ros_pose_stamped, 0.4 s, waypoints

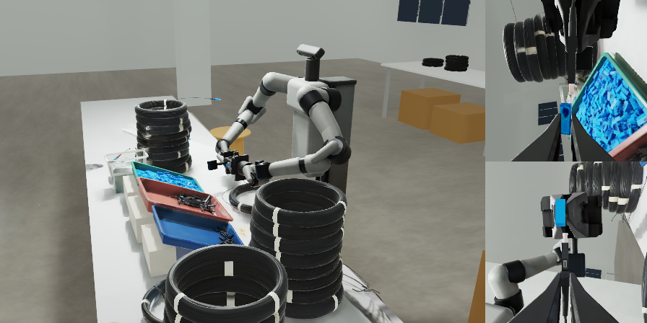R 308 -55 158, 7 96 28, -4 29 -96, 7. L 356 6 178, 27 -95 -15, 5 17 -98, 9. Camera 918 1699 844, -32 -88 -34, -94 34 0
right_pose: {position: {x: 0.3080, y: -0.0548, z: 0.1583}, orientation: {x: -0.597, y: 0.041, z: -0.006, w: 0.801}}
right_gripper: {position: 0.0073}
left_pose: {position: {x: 0.3555, y: 0.0063, z: 0.1782}, orientation: {x: -0.067, y: 0.756, z: -0.640, w: 0.118}}
left_gripper: {position: 0.0086}

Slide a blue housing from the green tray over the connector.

right_pose: {position: {x: 0.3071, y: -0.0546, z: 0.1573}, orientation: {x: -0.596, y: 0.039, z: -0.007, w: 0.802}}
right_gripper: {position: 0.0000}
left_pose: {position: {x: 0.3507, y: 0.0042, z: 0.1729}, orientation: {x: -0.068, y: 0.757, z: -0.640, w: 0.110}}
left_gripper: {position: 0.0031}
